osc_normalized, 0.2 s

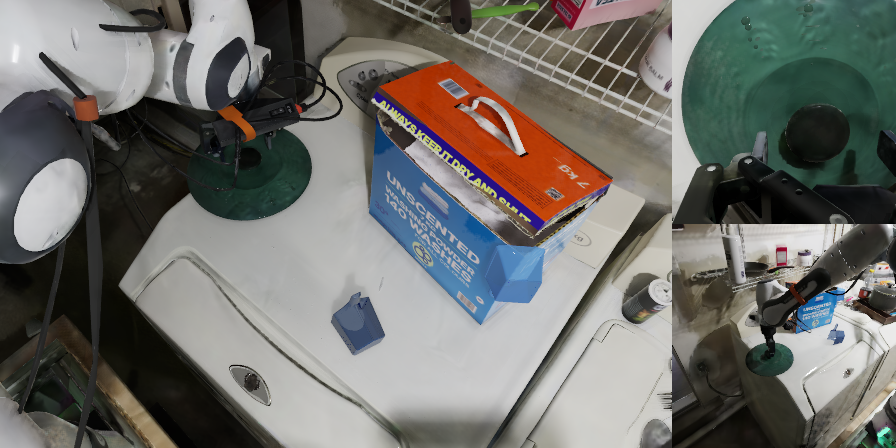R 539 223 48, -2 1 -100, -93 36 3, 88. Camera 195 -335 801, 39 36 -85, 68 -73 0

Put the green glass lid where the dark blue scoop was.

[-0.019, 0.003, -0.035, 0.000, 0.000, 0.000, -1.00]
